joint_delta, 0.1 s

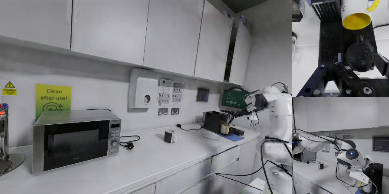R joints -47 22 -13 -90 63 128 -87, 508 -592 243, 77 -5 -64, 9 100 3, 61. Camera -132 960 489, 86 -50 -9, -49 -87 10

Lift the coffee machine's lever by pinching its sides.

R471534535580573435441513
